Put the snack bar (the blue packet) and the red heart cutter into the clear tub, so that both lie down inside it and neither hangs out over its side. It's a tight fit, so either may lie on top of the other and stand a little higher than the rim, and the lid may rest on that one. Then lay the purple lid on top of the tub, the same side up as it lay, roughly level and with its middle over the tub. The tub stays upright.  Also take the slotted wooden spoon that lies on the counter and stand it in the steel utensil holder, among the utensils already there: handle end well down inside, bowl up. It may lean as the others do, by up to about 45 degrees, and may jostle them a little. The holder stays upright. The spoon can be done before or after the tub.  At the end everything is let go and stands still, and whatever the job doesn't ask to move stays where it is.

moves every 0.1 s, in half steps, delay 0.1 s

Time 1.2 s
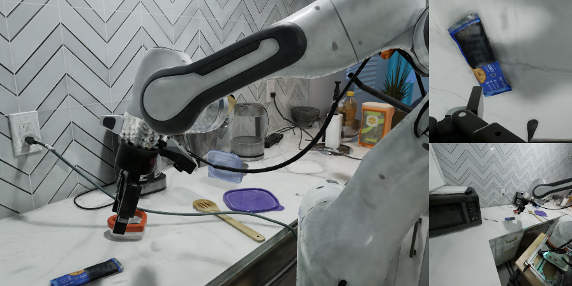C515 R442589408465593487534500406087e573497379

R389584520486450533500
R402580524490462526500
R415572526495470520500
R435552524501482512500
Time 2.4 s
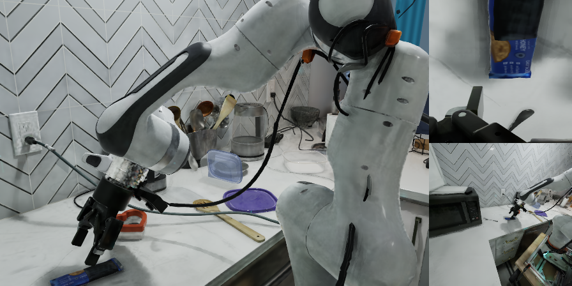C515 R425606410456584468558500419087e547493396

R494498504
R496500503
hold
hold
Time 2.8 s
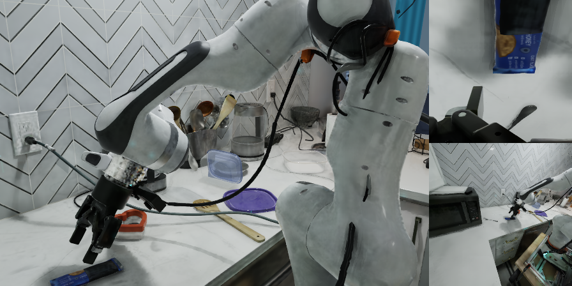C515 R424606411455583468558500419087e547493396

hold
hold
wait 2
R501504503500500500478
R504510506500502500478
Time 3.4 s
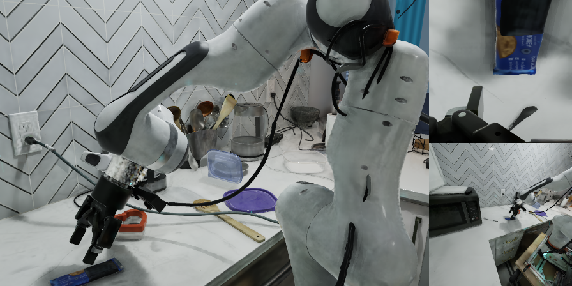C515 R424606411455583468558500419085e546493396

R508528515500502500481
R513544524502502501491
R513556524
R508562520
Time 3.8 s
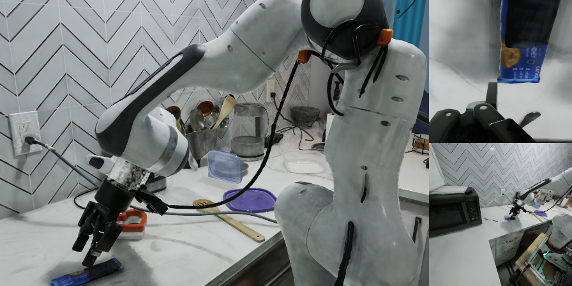C515 R425610414454583468558500418066e543493396

R501558507
R492554498
R488538497
R487528498
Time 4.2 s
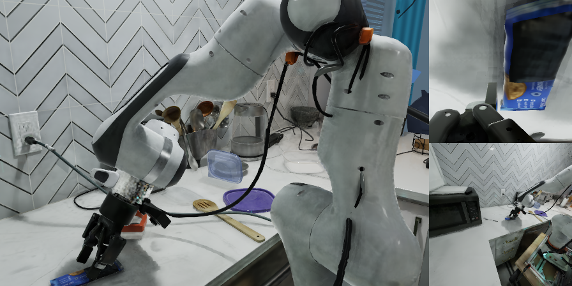C515 R425618414454582467558500418066e536493394

R492516503
R496508505
R498504504
hold
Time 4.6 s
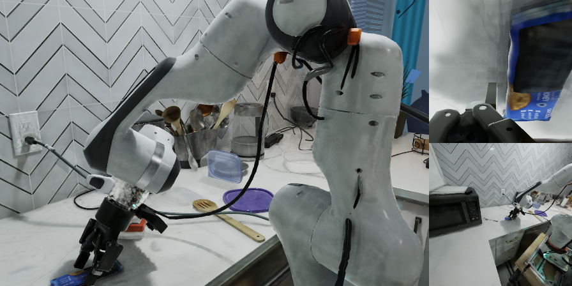C515 R424620414455583469558501418066e532493392

R502500501498500499460
R503500499498500499460
R501500498498500499460
R502500496498500499460
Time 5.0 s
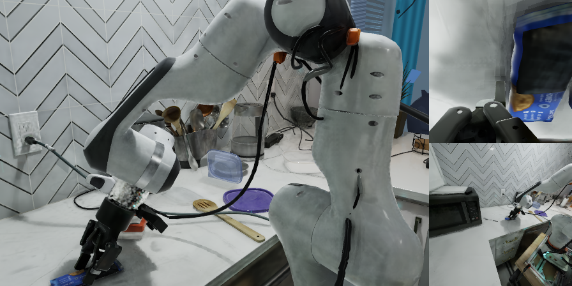C515 R424620414454583469557501418046e532493392

R502500496498500499460
R502500496498500499460
R502500496498500499460
hold
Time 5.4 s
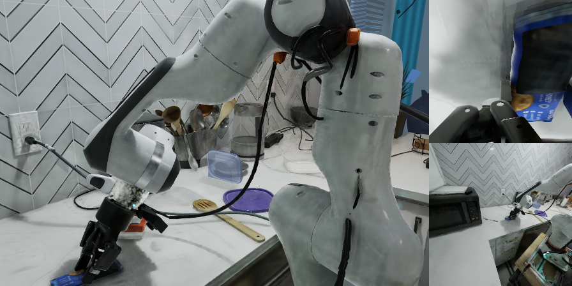C515 R424620414454583469558501418046e532493392

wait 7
R500496500
R500492500
R505474507500502500490
R512456512502504501490
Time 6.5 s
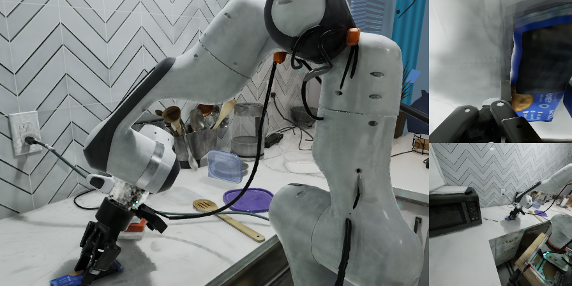C515 R424620414455584469557500418046e533493393

R526424530502514501490
R538398545500522504490
R561378567498534508490
R579366580497542510490
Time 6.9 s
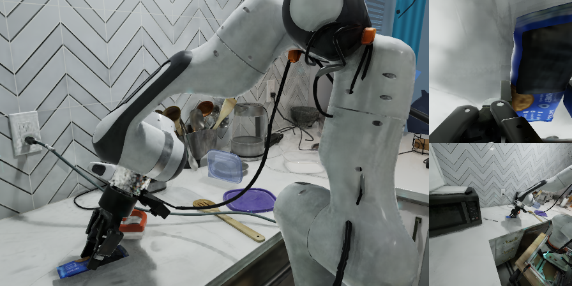C515 R427611422456586474549498413046e544493393

R595368588497548510490
R604372592498550508490
R610388595501554507490
R612402600502556505490
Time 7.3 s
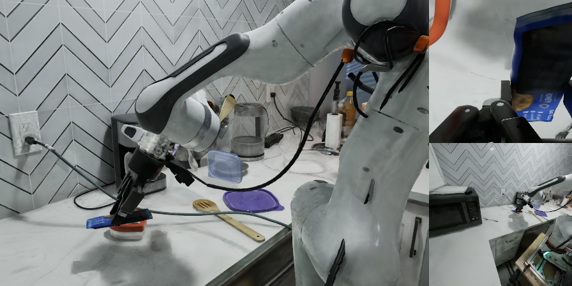C515 R441593439448584485524498403046e564495388

R614420604502558505490
R614432608501560503490
R616448613502562501490
R617460616501562498490
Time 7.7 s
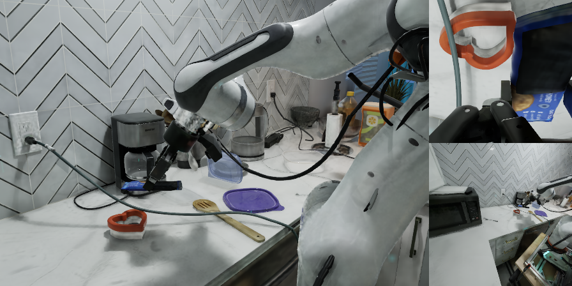C515 R458582458445583502492497400046e574498378

R617474621501562498490
R615482626501564498490
R613490634503566499490
R611498642505566498490
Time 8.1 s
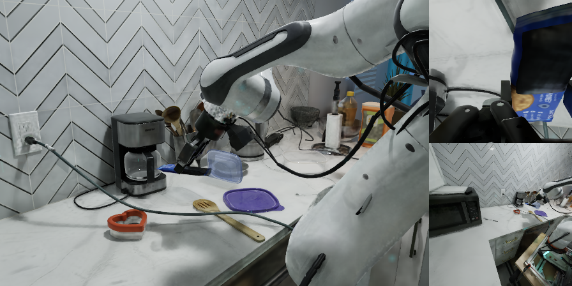C515 R476579476447583517460494409046e574498371

R612508647504566495490
R613514652503566495490
R614518656503568495490
R614518659503568495490
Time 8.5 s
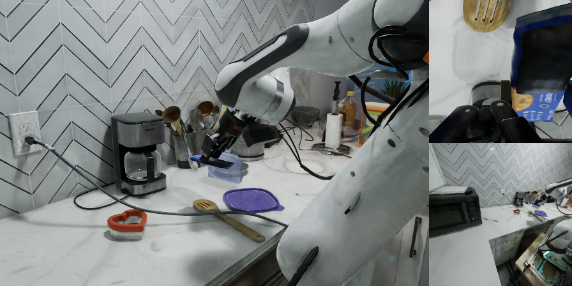C515 R494580496455583533431492428046e567495371

R614518659503568495490
R614518659503566495490
R614518661502566496490
R613518663504568497490
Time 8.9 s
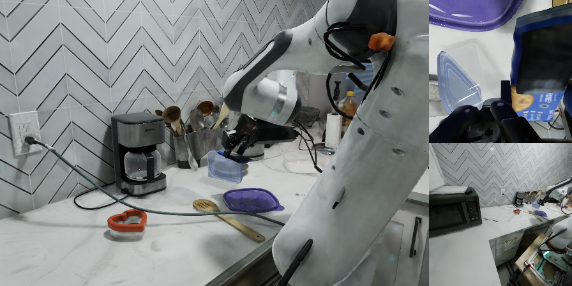C515 R512583516470584545411492455046e556493380

R614516665504568497490
R614518665504568497490
R615518666504568497490
R615518668504568495490
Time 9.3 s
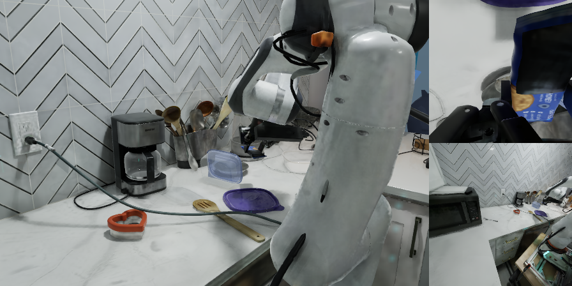C515 R530585537486584552401491488046e543493395

R616518669504568495490
R616520671504568495490
R616522671502568496490
R615524668502566496490
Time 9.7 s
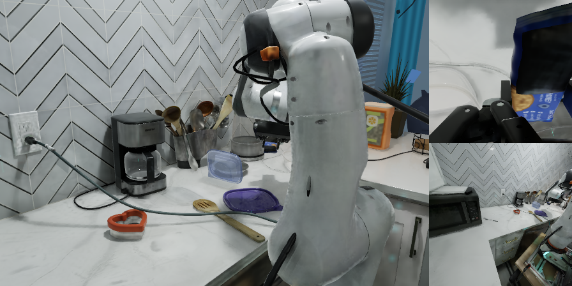C515 R548587558505584554403490524046e531501413

R614526670502566496490
R612530669504564497490
R606542664504558497490
R600552657504552497490
